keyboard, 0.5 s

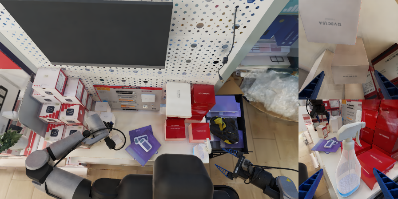R 381 997 103, -80 29 52, 54 0 84, 90. L -282 1087 266, -12 98 16, -77 0 -63, 89. Camera 1200, 0 91 41, 100 0 0

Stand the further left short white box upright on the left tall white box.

L> a3 f28 w4
